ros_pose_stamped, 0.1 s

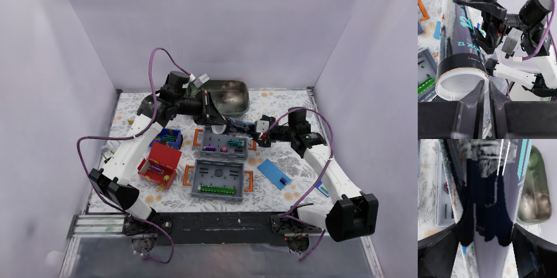R 314 -140 226, 40 82 -41, 83 -13 55, 66. L 256 2 377, 22 -87 -44, -31 -50 81, 6. Camera -196 38 975, 54 1 -84, 0 -100 -1
right_pose: {position: {x: 0.3145, y: -0.1400, z: 0.2260}, orientation: {x: -0.537, y: -0.647, z: -0.527, w: 0.125}}
right_gripper: {position: 0.0662}
left_pose: {position: {x: 0.2565, y: 0.0017, z: 0.3771}, orientation: {x: 0.846, y: -0.077, z: 0.177, w: 0.496}}
left_gripper: {position: 0.0060}

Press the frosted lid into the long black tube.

right_pose: {position: {x: 0.3148, y: -0.1396, z: 0.2274}, orientation: {x: -0.536, y: -0.646, z: -0.529, w: 0.126}}
right_gripper: {position: 0.0497}
left_pose: {position: {x: 0.2616, y: -0.0079, z: 0.3679}, orientation: {x: 0.847, y: -0.073, z: 0.174, w: 0.497}}
left_gripper: {position: 0.0000}
